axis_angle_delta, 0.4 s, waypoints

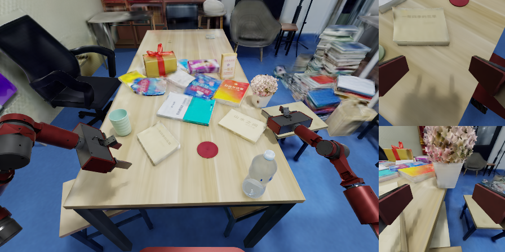R 764 -388 55, 94 28 -19, 28 -96 0, 92. L 466 240 111, 32 -48 -82, -83 -56 0, 91. Base. Head 0 45. Camera 97 0 613, 71 1 -70, 1 -100 -1

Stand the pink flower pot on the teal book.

right position: 0.0 0.0 0.0; rotation: -0.98 0.21 0.03 0.1; gripper: 9.2
left position: 0.0 0.0 0.0; rotation: -0.50 0.16 0.85 0.4
base: 1.4 -0.1 0.0
